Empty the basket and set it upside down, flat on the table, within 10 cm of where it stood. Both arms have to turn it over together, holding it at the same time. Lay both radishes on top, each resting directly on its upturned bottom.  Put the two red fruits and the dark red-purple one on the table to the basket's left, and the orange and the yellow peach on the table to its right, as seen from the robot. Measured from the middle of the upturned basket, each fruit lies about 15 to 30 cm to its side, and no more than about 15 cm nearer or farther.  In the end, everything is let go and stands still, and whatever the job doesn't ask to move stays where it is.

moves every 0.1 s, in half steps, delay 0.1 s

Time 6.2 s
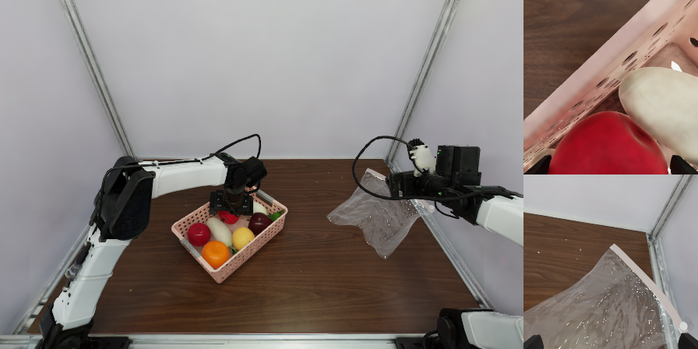C539 R603615386501549587599485508095 L476656387483592535598514511085

L496520497494502497500
L496520497494502497500
L496520497494502497500
L496516497494502497500
L498510500
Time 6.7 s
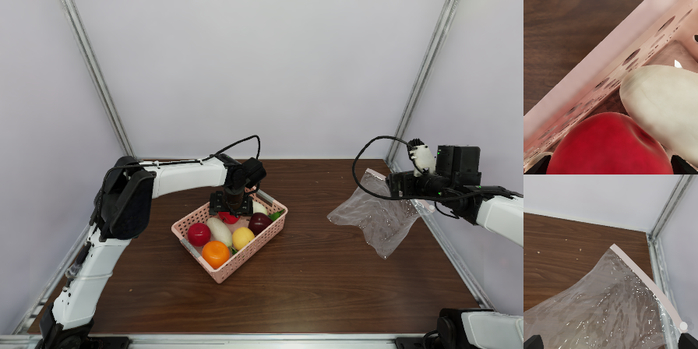C539 R603615386501549587599485508095 L476658387483593534598514510085

L500504500
hold
hold
hold
hold
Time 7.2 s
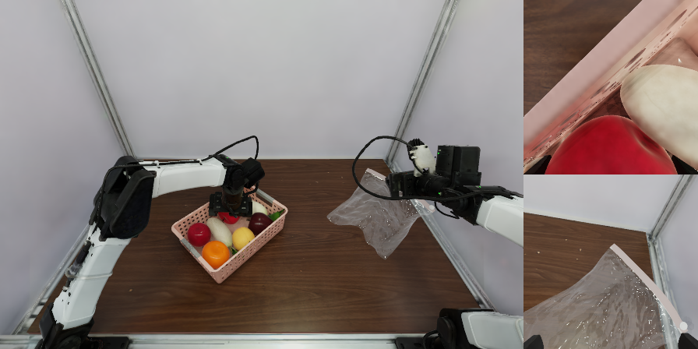C539 R603615386501549587599485508095 L476659387485593533599513509085

L500500498500500500495
L500500498500500500495
L500500498500500500492
L500498500500500500492
L500498500500500500492
L500498500500500500492
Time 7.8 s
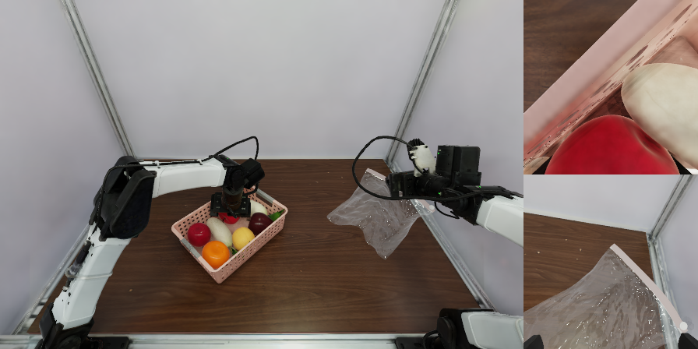C539 R603615386501549587599485508095 L476659387484593533599513509074

L500498500500500500492
L500498500500500500492
L500498500500500500492
L500498500500500500495
L500498500500500500495
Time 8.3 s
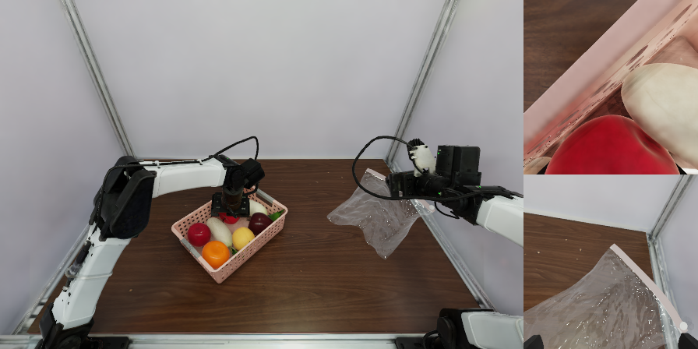C539 R603615386501549587599485508095 L476659387484593533599513509070

L502474498500500500506
L503450496
L503408494500506500500
L507372495502510498500
L498350484500516498500
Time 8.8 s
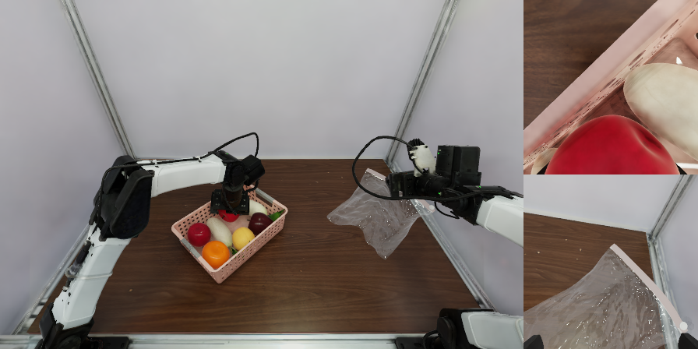C539 R603615386501549587599485508095 L476652387484593532599514508070

L488340470500522498500
L465368443498524500500
L449394425500524498500
L444422418500522498500
L446450418503520496500
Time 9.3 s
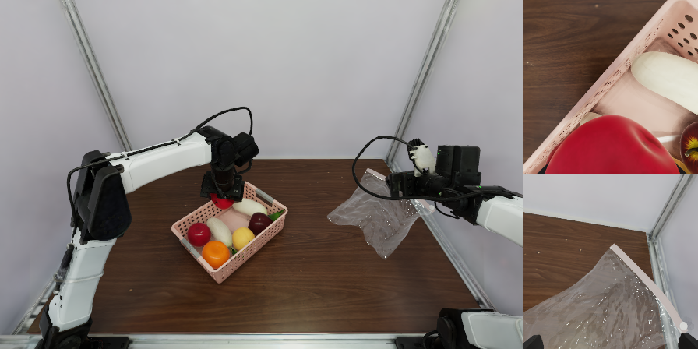C539 R603615386501549587599485508095 L469634378487594531599515496070

L457470430505520495500
L460484432505520493500
L462482435507522491500
L464476437509522489500
L464476437509522489500
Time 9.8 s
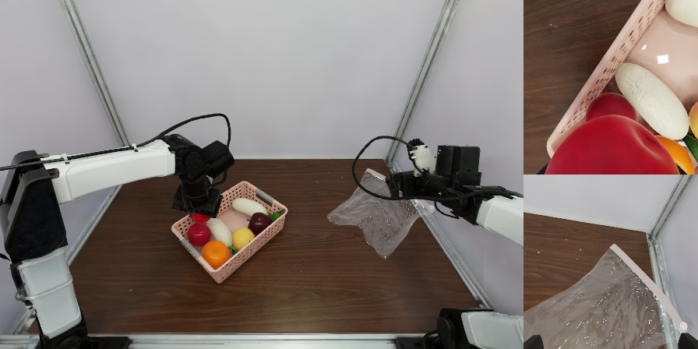C539 R603615386501549587599485508095 L458634365488595530598516487070

L464478437509520491500
L462484435507520491500
L462488435507520493500
L460490434507522493500
L458490434507522493500
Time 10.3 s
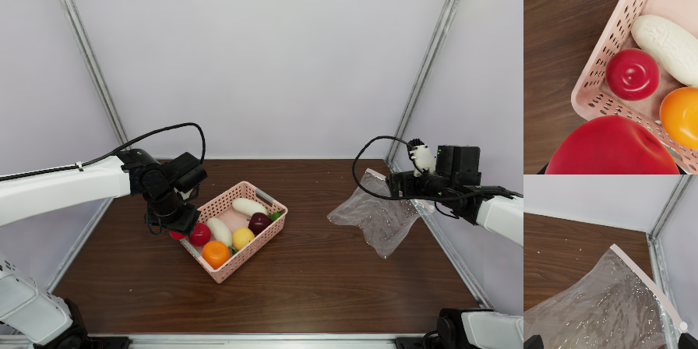C539 R603615386501549587599485508095 L447633349494594532596514476070

L458492434505522495500
L456498432505520495500
L457504430504522497500
L453510427502520498500
L458532436500522500500
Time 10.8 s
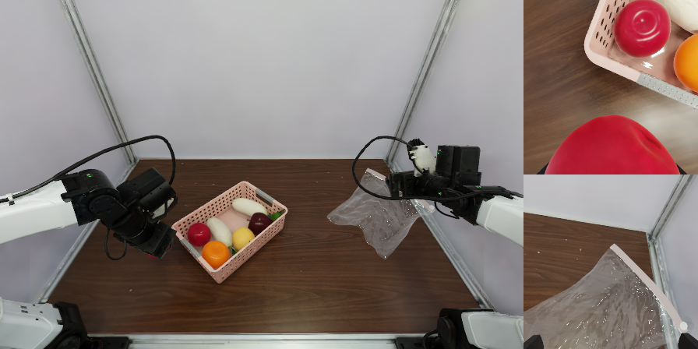C539 R603615386501549587599485508095 L438633338500593535593512466070

L465554447500522500500
L471568456498520502500
L491572477502520498500
L508564497505518495500
L517558508507518493500
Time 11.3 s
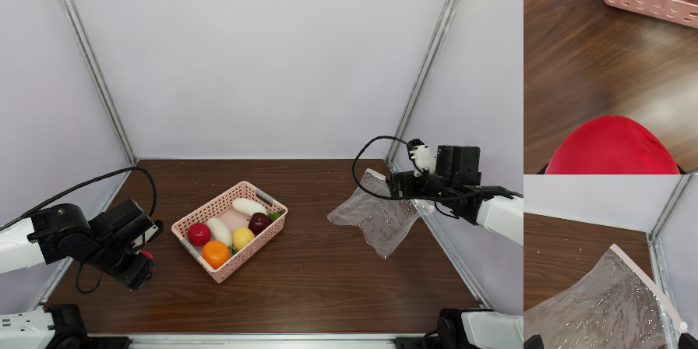C539 R603615386501549587599485508095 L429644327501594533589514456070

L521548513507516491500
L522530515509512491500
L520522515509508491500
L518516514507504491500
L515518512507502493500
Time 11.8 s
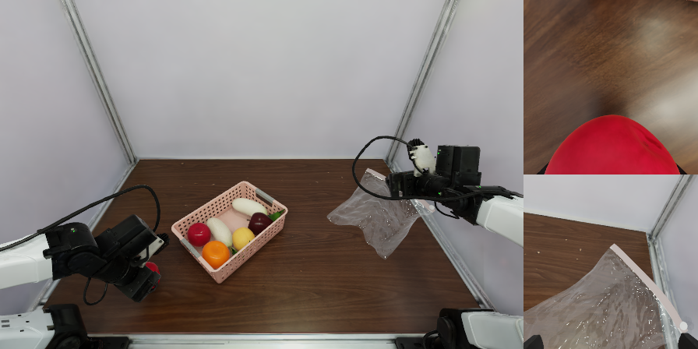C539 R603615386501549587599485508095 L430654327504594533585514450070

L511518509505502493500
L511518508505502495500
L509518507503502494500
L511516508503500494500
L509514507503500494500
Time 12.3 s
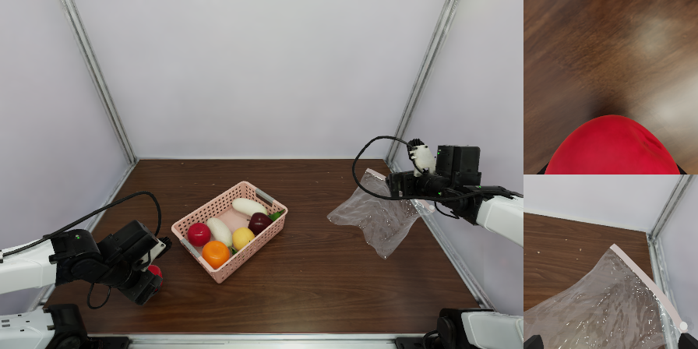C539 R603615386501549587599485508095 L431658327506594534585513449070

L509508507503500494500
L509502507505500495500
L509500507
L507500507
L505500505
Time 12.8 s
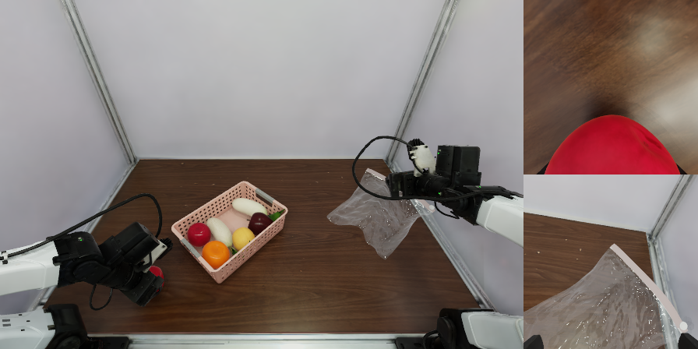C539 R603615386501549587598485508095 L431659328506594535585513449070

L505498505
L504498503
hold
hold
hold
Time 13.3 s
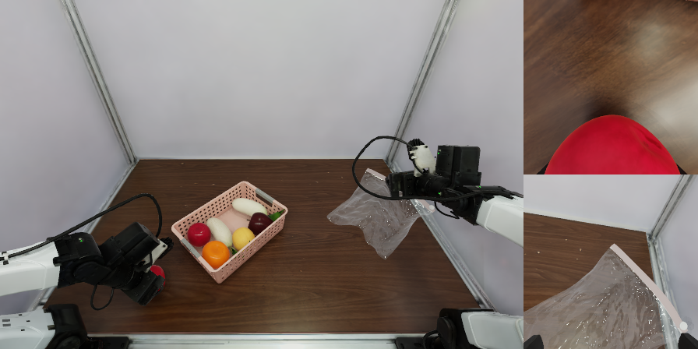C539 R603615386501549587599485508095 L432659328507593536585513449070

hold
hold
hold
L500500500498500502525
L500500500498500502525
